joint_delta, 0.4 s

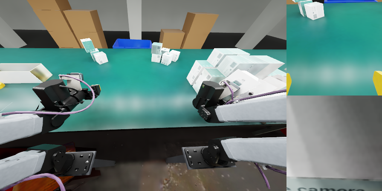R joints 5 80 13 50 73 19, 255 -446 149, 36 -93 -8, -93 -36 -6, 82. L joints -6 64 14 34 -6 -2, 336 291 143, 96 0 -28, 0 -100 0, 92. Camera -12 -5 466, 64 -4 -76, -4 -100 2

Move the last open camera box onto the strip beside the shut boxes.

R371707584634426440494 L500500500500500500501
